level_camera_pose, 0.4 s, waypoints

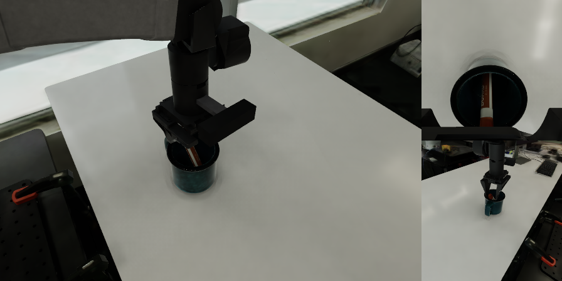R -52 393 357, 2 100 -9, -75 -5 -66, 47. Camera 504, 2 76 65, 100 -3 0
R487598339502600491425495434047

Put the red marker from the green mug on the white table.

R489599340505600492425498434040
